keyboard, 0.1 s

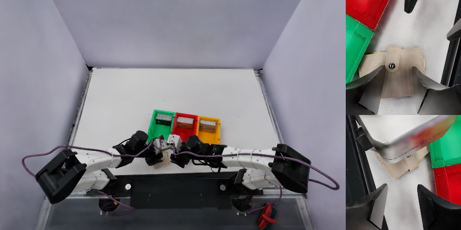R 10 872 299, -78 59 23, 28 0 96, 46. L -57 922 318, 76 62 19, 27 -4 -96, 42. Camera 957, 0 86 52, 100 -1 0

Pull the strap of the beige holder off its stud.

L> a1 f1
